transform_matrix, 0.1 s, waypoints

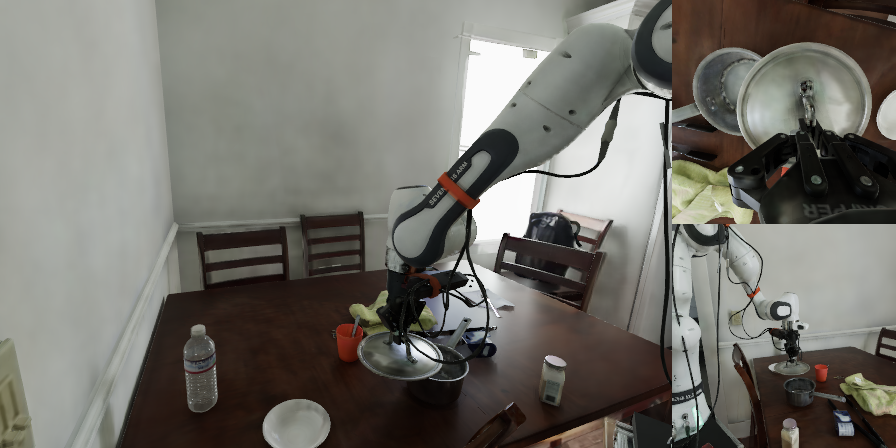R 484 -66 166, -1 0 -100, 31 95 0, 13. Camera 179 566 581, 61 -77 -22, -78 -62 3
matrix: -0.950 0.312 -0.011 0.484 0.312 0.950 0.004 -0.066 0.012 0.001 -1.000 0.166; gripper: 0.013

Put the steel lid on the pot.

matrix: -0.857 0.515 0.012 0.449 0.515 0.857 -0.007 -0.119 -0.014 0.000 -1.000 0.166; gripper: 0.000
